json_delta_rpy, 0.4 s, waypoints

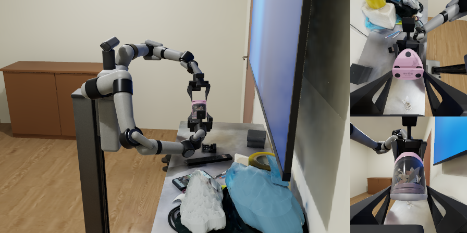R 423 45 188, -9 91 40, 100 10 1, 76. L 419 90 257, 7 -66 -75, -99 -11 1, 70. Camera 467 -1758 836, -9 94 -34, 100 9 0

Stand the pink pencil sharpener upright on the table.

{"right": {"position": {"x": -0.3, "y": 0.2, "z": -1.6}, "rotation": {"roll": -0.7, "pitch": 0.4, "yaw": 0.3}, "grip": 0.39}, "left": {"position": {"x": 0.0, "y": -4.7, "z": -9.9}, "rotation": {"roll": 3.9, "pitch": 0.3, "yaw": 0.0}, "grip": 0.70}}
